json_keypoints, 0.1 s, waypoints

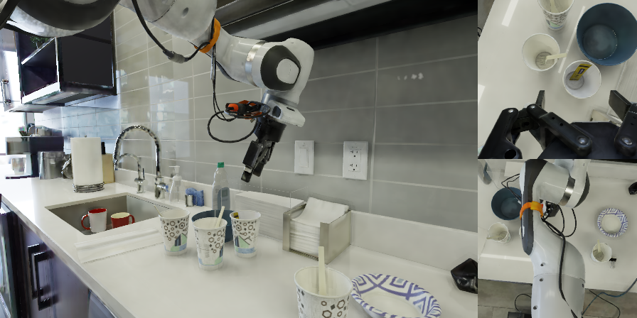R 639 19 225, -13 34 -93, 93 36 0, 88. Camera 106 -423 345, 74 67 -10, 67 -74 -1
{"arm": {"points": [654.6, -21.9, 336.4, 588.5, -0.2, 224.7, 689.7, 38.4, 224.8]}}

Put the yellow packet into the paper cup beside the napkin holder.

{"arm": {"points": [652.9, -21.3, 339.1, 587.1, -0.1, 227.1, 688.5, 38.2, 227.2]}}
